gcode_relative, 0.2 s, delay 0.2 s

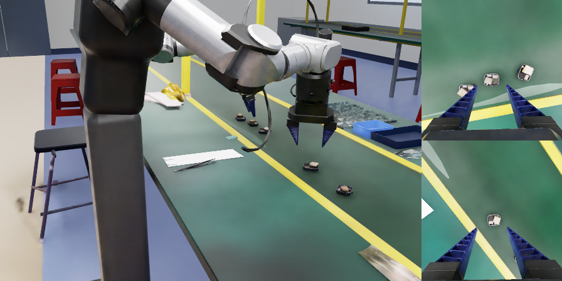R 477 -182 85, 21 28 -94, 82 -58 1, 70. L 506 263 53, 32 -6 -94, -18 -98 0, 69. Camera -184 -1137 501, 33 88 -34, 94 -35 0

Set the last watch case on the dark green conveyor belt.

T1 G91 G1 X0.0 Y0.0 Z0.0 A0.0 B0.0 C0.0 S70.2
T2 G91 G1 X-0.8 Y0.2 Z-2.6 A-0.1 B0.2 C0.1 S70.2
